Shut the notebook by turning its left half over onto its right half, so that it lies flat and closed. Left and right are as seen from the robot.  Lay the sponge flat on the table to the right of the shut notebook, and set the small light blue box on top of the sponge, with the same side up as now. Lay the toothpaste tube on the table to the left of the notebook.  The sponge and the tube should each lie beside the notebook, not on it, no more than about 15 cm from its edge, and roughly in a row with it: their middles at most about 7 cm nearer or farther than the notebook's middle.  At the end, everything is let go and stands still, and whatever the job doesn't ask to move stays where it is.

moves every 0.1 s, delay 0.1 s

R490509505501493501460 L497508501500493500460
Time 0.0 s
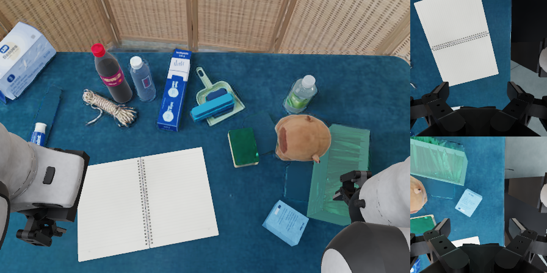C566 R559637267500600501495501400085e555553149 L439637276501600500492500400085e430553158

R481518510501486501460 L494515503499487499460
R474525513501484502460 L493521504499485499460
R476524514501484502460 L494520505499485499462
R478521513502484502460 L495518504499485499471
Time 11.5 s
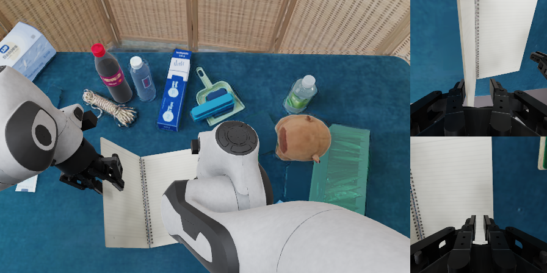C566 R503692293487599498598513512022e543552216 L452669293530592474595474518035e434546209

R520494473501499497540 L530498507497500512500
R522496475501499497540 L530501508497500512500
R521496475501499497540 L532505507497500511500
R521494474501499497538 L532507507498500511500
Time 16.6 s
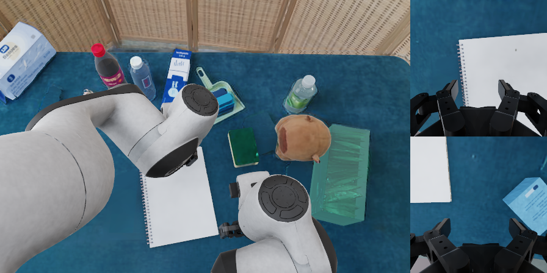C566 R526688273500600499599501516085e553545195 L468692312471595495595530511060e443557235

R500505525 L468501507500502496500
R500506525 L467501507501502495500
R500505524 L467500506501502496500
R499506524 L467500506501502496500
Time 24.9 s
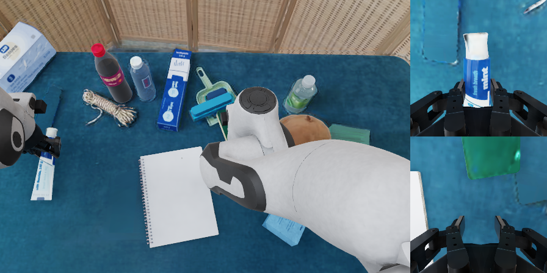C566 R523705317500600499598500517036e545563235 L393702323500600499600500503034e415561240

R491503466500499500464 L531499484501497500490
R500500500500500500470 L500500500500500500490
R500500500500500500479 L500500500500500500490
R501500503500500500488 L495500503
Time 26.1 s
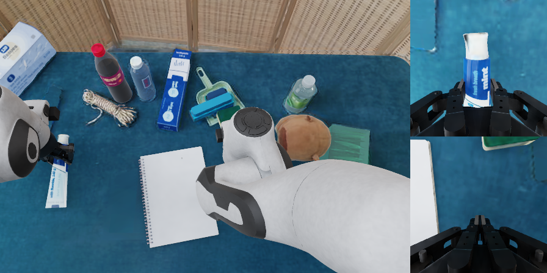C566 R521705309500600499598500518001e544561232 L400702320501600499600499505034e419559238

R500498510500499500540 L511501494500499500490
R500495520500498500540 L522501489500497500490
R501494526500498500540 L531501485501497500490
R501495525500498500540 L530499485501497500490
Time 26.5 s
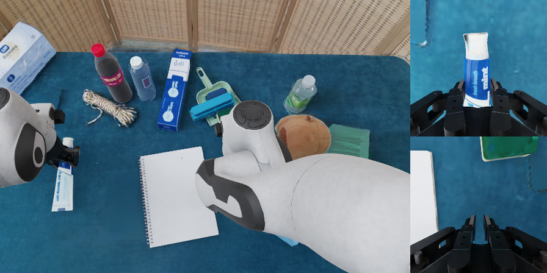C566 R521703316500600500598500520022e544562234 L407703316501600499600499508034e421558237

R501496523500497500540 L527500485501497500490
R499496524500497500540 L527501485500497501490
R500496525500498500540 L529501486501497501490
R500497525500498500537 L528500486501497501490
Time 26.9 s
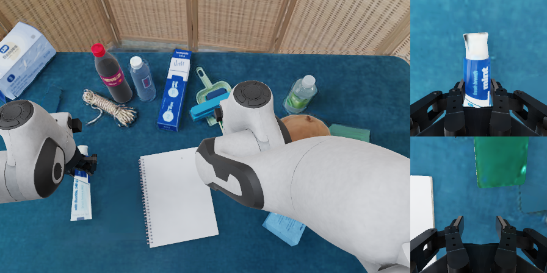C566 R522702326500600500597500524056e545566238 L419704310500600499599500513034e425555234

R500499524499498500529 L526500486501497500490
R500499525499498500520 L527500485500497500490
R500500525500498500512 L527503486
R500500524500497500500 L525505487501498500490
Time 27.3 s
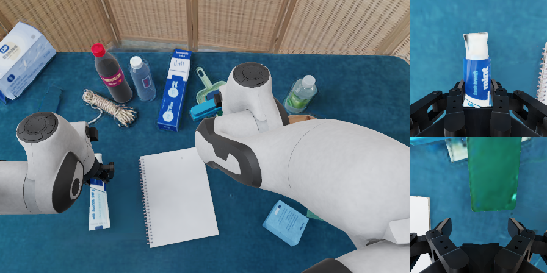C566 R522701336501600500596499527085e545570242 L430704305500600499599500516034e429554231

R500500514 L514504492
R500500514 L507505496
R500499514500499501500 L504506498
R499500516 L505509498
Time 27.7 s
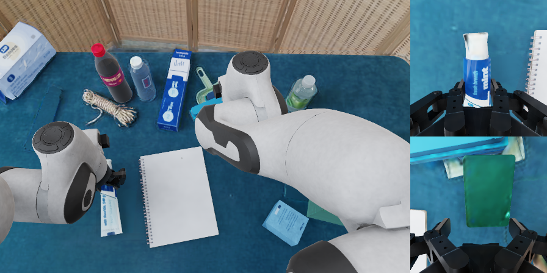C566 R522701342500600500596499529085e545573246 L434706302501600500598500518034e431554231

R500501509 L503506498
R499500507500499500500 L500502500
R499499507 L499500500
R500499509 L500501500
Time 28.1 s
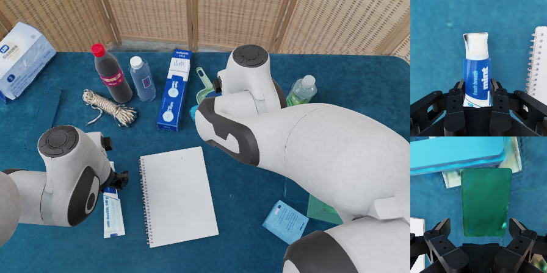C566 R522702346500600501595500531085e545576248 L435708302501600500598499518034e431555233

R500500508 L500502500
R500500507500499500500 L500502500
R500500508 L500502500
R501500505
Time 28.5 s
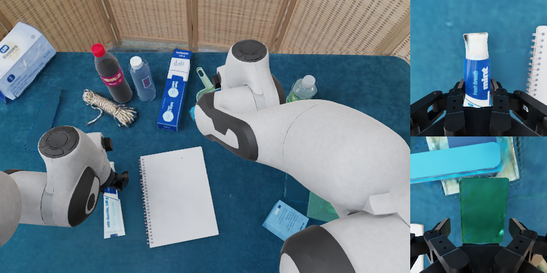C566 R522702349500600501595499531085e545578249 L435709302501600500598499518034e431555233

R501500503 L500501500500500501521
L500501501500500501521
L501500501500500500521
L500500500500500500515
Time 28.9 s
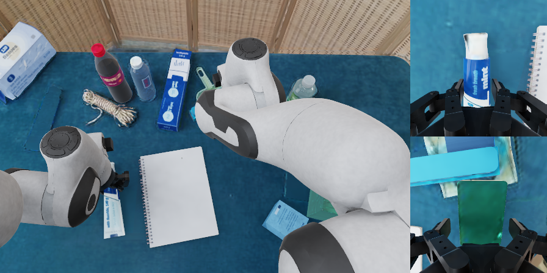C566 R522702349500600501595499531085e545579250 L435709302500600500598500518049e431555234

L500501499500500500506
hold
hold
hold
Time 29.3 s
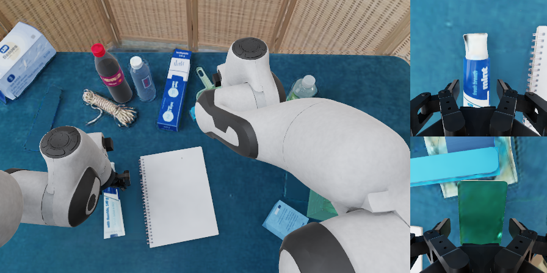C566 R522702349500600500595500531085e545579250 L435709302500600500598500518055e431554232

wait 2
R500504502 L499485499
R499509504 L497470499
R499510505 L497467497
R499512503 L495469495
R500513502 L493473494
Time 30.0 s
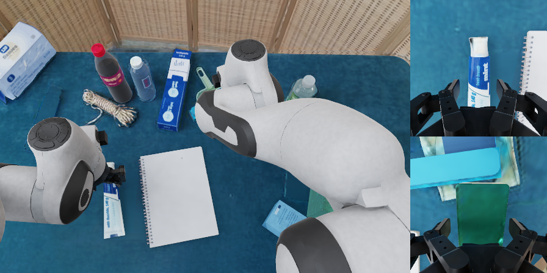C566 R522706350500600500595500531085e545582252 L434696301499600501598500518055e432550221

R500513501 L492473495
R500510501 L492472494
R500504501 L493477495
R500502501 L493478496
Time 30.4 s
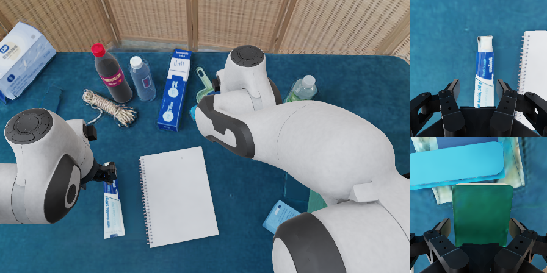C566 R522709350500600500595500531085e545583253 L431687300500600501598500518055e432547213

R500503501 L494481496
R500503501500501500460 L498491497
R500502501500501500460 L500499498
R500500500500500500460
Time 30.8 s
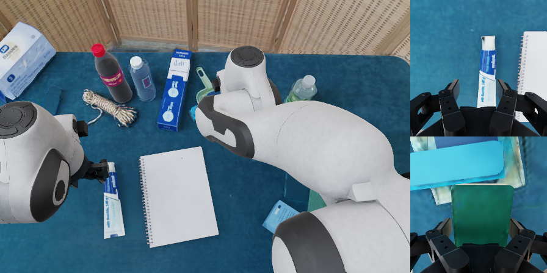C566 R522710351500600500595500531072e545584253 L429682299499600500598500518055e432546208

R500500500500500500460
R500500500500500500460
R500500500500500500460
R500500500500500500460
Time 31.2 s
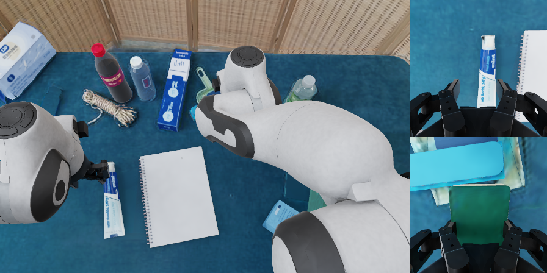C566 R522710351500600500595500531059e545584253 L429682299500600500598500518055e432546208

R500500500500500500460
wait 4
R500497498
R501494496
R502491494
R502491494
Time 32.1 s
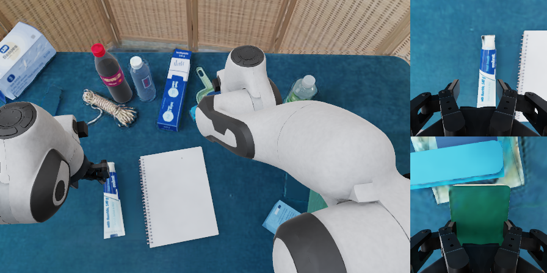C566 R522708350500600500595500531059e545582252 L429682299500600500598500518055e432546208

R501493495
R501494496
R501494496
R501493495
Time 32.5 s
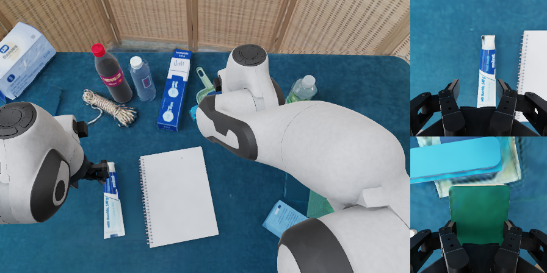C566 R523706348500600500595499531059e545580251 L429682299500600500598500518055e432546208

R501495496
R500497498
hold
hold
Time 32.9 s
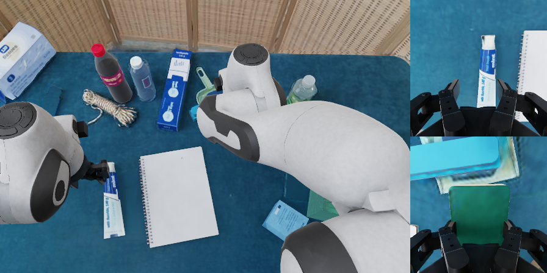C566 R523704347500600500595500531059e545577249 L429682299500600500598500518055e432546208

hold
R499501485500501501490
R498501471500502501490
R498501462501503500490
R498500464501503500490
R498501467501503499490
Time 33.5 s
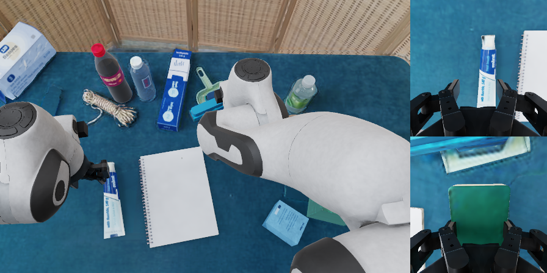C566 R522705335500600500596500527059e546572244 L429682299500600500598500518055e432546208

R499501466501503500490
R499500466501503500490
R499500465500503500490
R499501466500503500490
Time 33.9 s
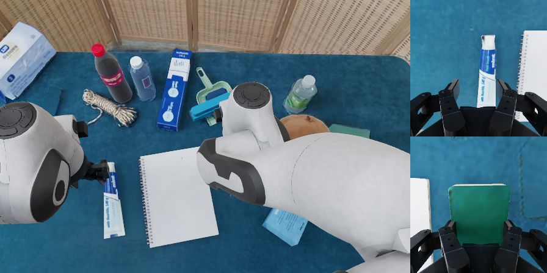C566 R522705321500600500597500523059e545565238 L429682299500600500598500518055e432546208

R497501467501503500490
R498500479
R499500482
R500501484500502500490
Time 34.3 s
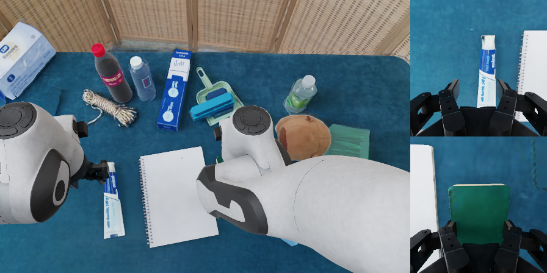C566 R521706311500600500598500521059e545561233 L429682299500600500598500518055e432546208

R500501480
R499500486
R499502491
R500505493500501500490
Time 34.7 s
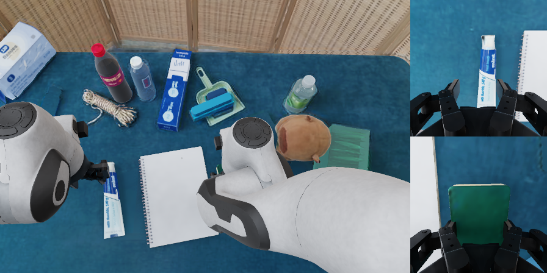C566 R521706305500600500598500519059e545560230 L429682299500600500598500518055e432546208

R499506493
R499505494
R499504495
R500503496
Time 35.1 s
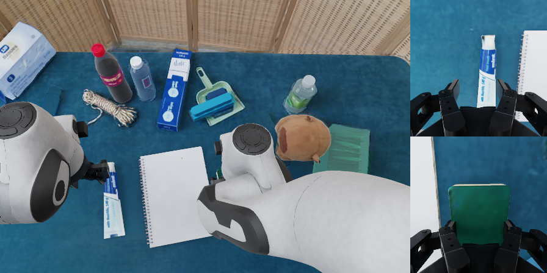C566 R520708302500600500598500519059e545560231 L429682299500600500598500518055e432546208

R499504499
R499506500
R499505500501501499527
R500502501501501499527
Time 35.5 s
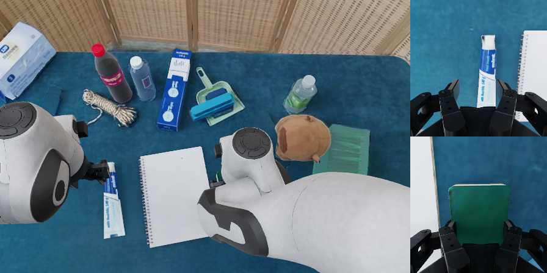C566 R520710301500600500598500518059e545560231 L429682299500600500598500518055e432546208

R500499501501500500527
R501499501500500500520
R501500500500500500511
hold
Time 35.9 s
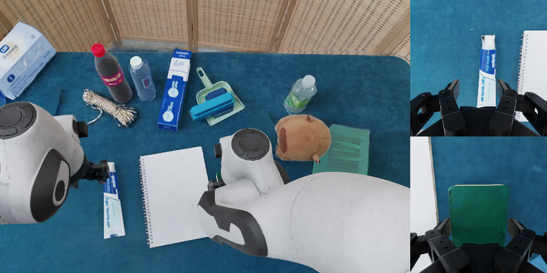C566 R520710301500600500598500518085e545560231 L429682299500600500598500518055e432546208

hold
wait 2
R501485500
R501470499
R502464498
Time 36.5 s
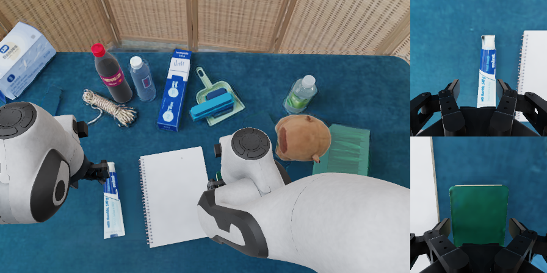C566 R520705302500600501598500518085e545558228 L429682299500600500598500518055e432546208

R506473494499496500500
R510485491499492500500
R516491488500487500500
R517491487500483500500
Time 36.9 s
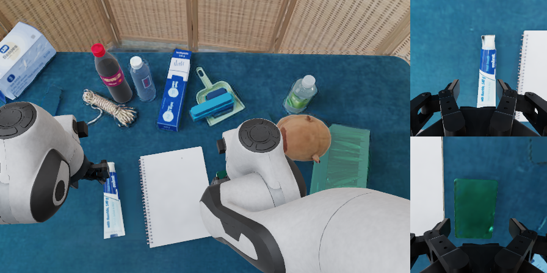C566 R524696299501600500596499529085e548553220 L429682299500600500598500518055e432546208

R519495485500482500500
R521497486500483501500
R521498485500483501500
R521497484500482500500
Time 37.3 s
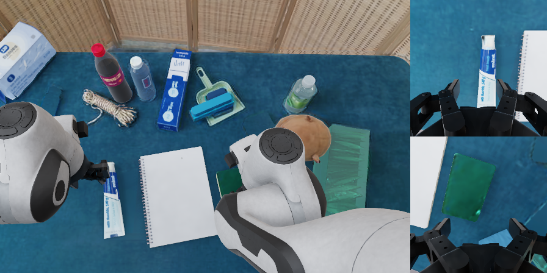C566 R533694293500600500585500553085e551550213 L429682299500600500598500518055e432546208

R520497485500482500500
R521497484500483500500
R522499485500483500500
R522501485500482500500
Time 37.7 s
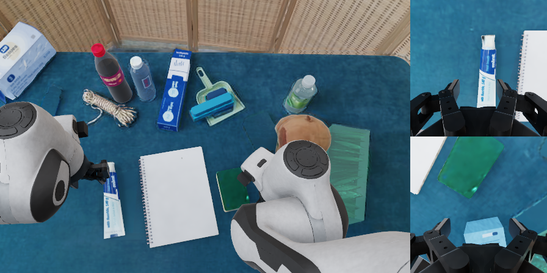C566 R541693286501600500568499573085e553548208 L429682299500600500598500518055e432546208

R512501491500490501500
R511502492500495501500
R510502493500496500500
R514503490500496500500
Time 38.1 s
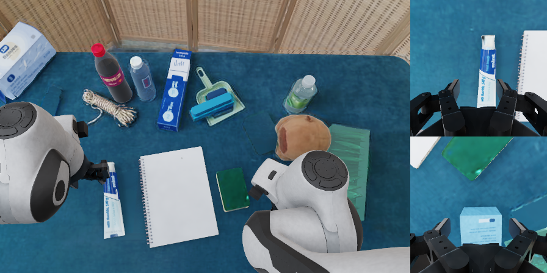C566 R546694282500600500559500581085e554547205 L429682299500600500598500518055e432546208

R509501495
R506501496
R504502497
R507502495
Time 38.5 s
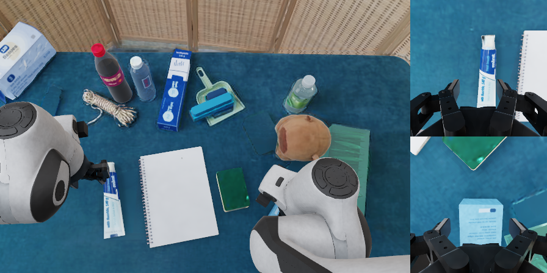C566 R549695280500600500558500582085e555547204 L429682299500600500598500518055e432546208

R507502496
R506502496
R506502496
R505502497
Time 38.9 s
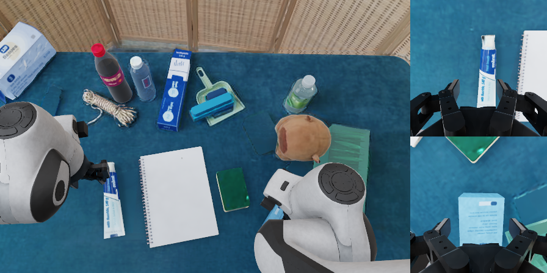C566 R552696279500600500558500582085e556547204 L429682299500600500598500518055e432546208

R503501499
hold
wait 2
R501507500500501500500
R502513500
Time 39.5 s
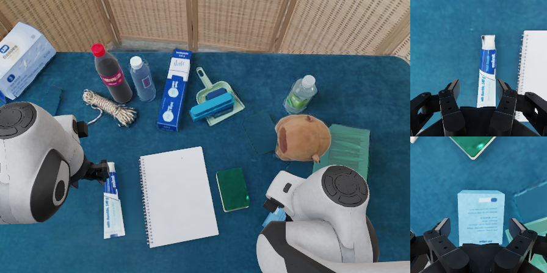C566 R553696278500600500558500582085e556547205 L429682299500600500598500518055e432546208

R502521500
R502523501
R501517502
R501511502
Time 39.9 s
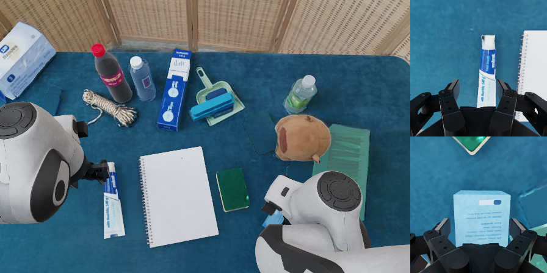C566 R553705278500600500558500581085e556549212 L429682299500600500598500518055e432546208

R501503501500501500460
R501501501500501500460
R500501500500500500460
R500501500500500500460
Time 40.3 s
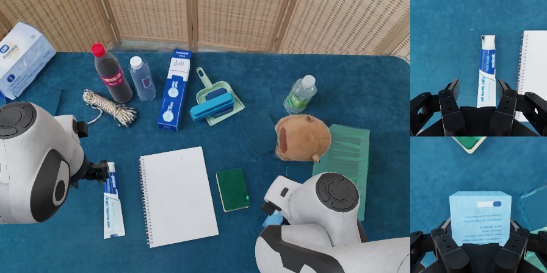C566 R553705278500600500559500581064e556550214 L429682299500600500598500518055e432546208

R500502500500500500460
R500503500500500500460
R500503500500500500460
R500503500500500500460
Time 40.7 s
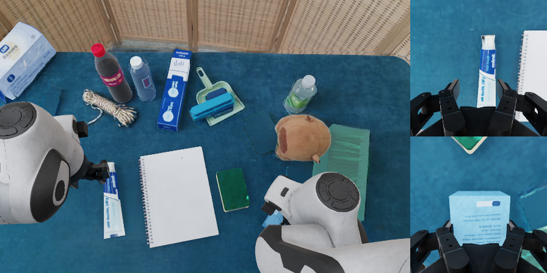C566 R553705278500600500559500581063e556550213 L429682299500600500598500518055e432546208

R500503500
R500502500
R500503500
R500503500
R500496500
R500490500
R500477500
R500466499
R500476498
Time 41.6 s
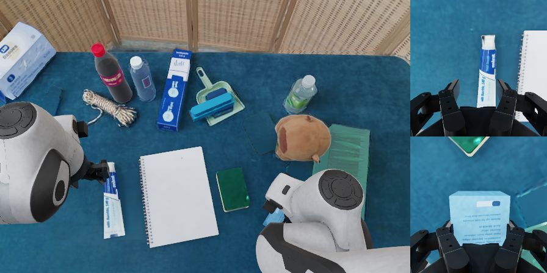C566 R553697279500600501559500581063e556548208 L429682299500600500598500518055e432546208

R500492498
R500504499
R501502501
R501497501
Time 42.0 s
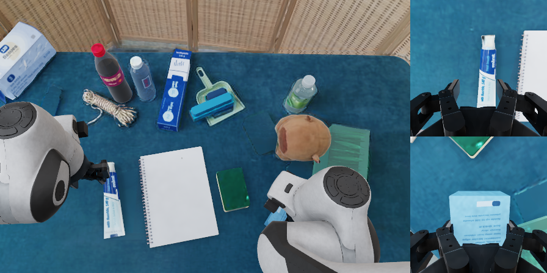C566 R553696278500600501559500581063e556547203 L429682299500600500598500518055e432546208

R500498499
hold
hold
hold
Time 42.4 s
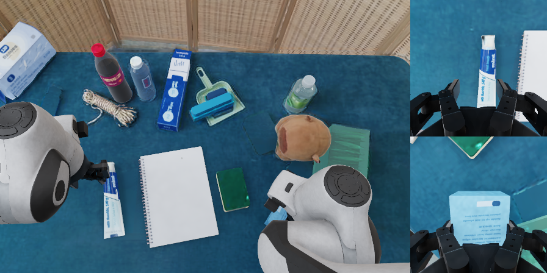C566 R553695278500600500559500581063e555547204 L429682299500600500598500518055e432546208

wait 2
R489500509500508500490
R477500517500516500490
R467500523500519500490
R469501521499519500490
R474501520499518499490
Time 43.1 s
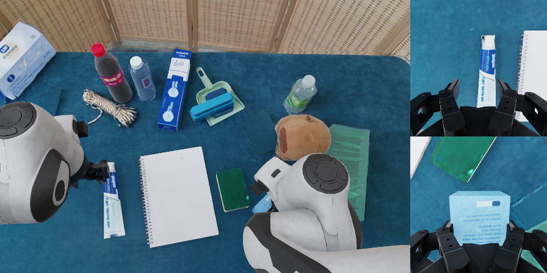C566 R542695285499600501578500563063e554548208 L429682299500600500598500518055e432546208

R473501521499518499490
R470501521500518500490
R471501521500518500490
R484501512499510500490
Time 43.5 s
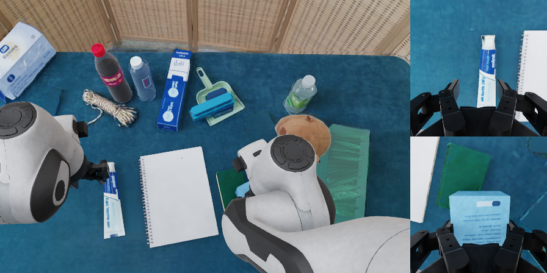C566 R531695294499600501592500540063e552550214 L429682299500600500598500518055e432546208

R486501511499508499490
R487501511500511500490
R482501513500510500490
R488502508499506500490
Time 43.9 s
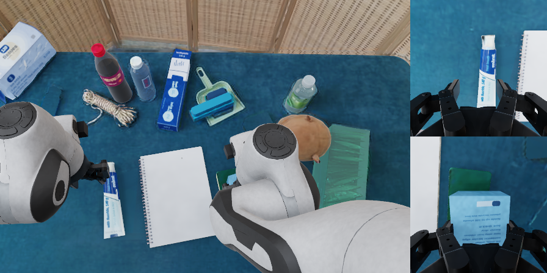C566 R525695298499600501596500527063e550552218 L429682299500600500598500518055e432546208

R494504506499504499490
R494504506500504499490
R492506506500504499490
R493505505500503500490
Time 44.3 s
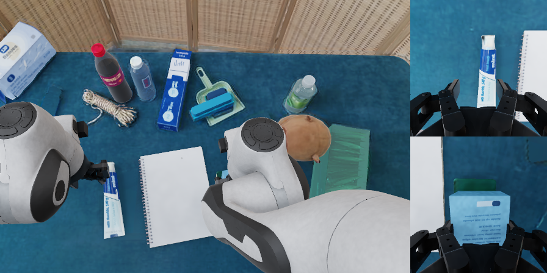C566 R522696300500600500598500521063e549553220 L429682299500600500598500518055e432546208

R496504505500503500490
R496503504
R496505503
R498507502
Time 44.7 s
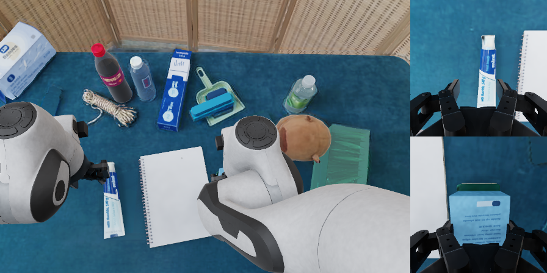C566 R520697301500600500598500518063e548554222 L429682299500600500598500518055e432546208

R500506502
R500503501
hold
hold
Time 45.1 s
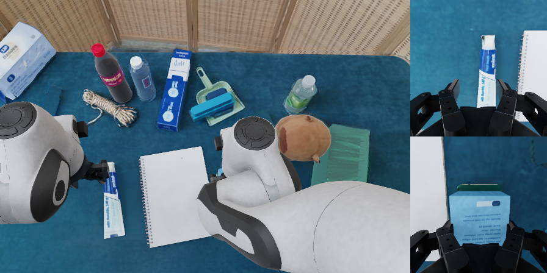C566 R520699302500600500598500518063e547555224 L429682299500600500598500518055e432546208

R500501501500500500522
R500501501500500500522
R500501501500500500522
R500501500500500500515
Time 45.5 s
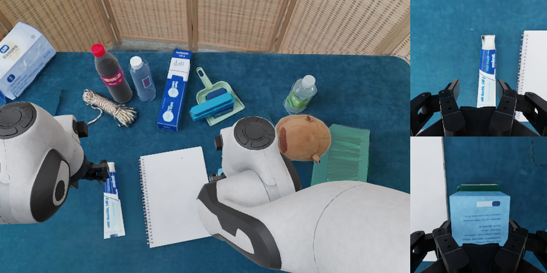C566 R520698302500600500598500518078e548555223 L429682299500600500598500518055e432546208

R500488500500500500507
R500475500
R500464495
R500463491
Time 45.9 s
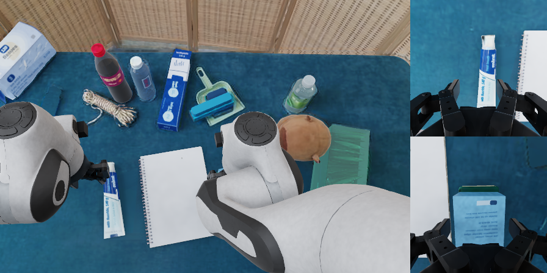C566 R520690302500600501598500518085e548552217 L429682299500600500598500518055e432546208

R500462485
R501458483
R501472487
R501491494
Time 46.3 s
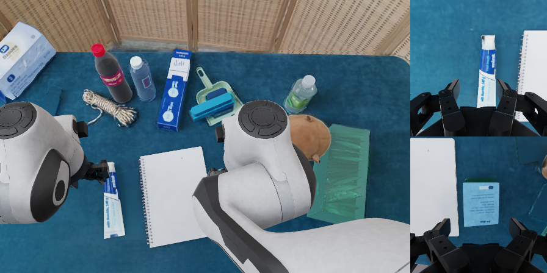C566 R520674297500600501598500518085e550548206 L429682299500600500598500518055e432546208

R500507500
R500504501
R500497500
R500497498
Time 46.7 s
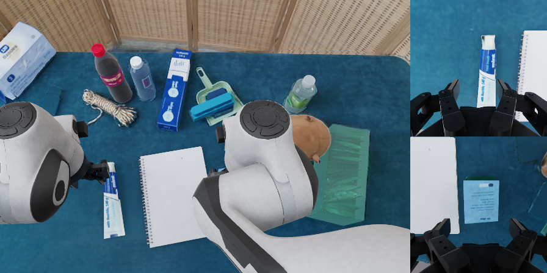C566 R520676297500600501598500518085e550547204 L429682299500600500598500518055e432546208

R500501498
hold
hold
hold
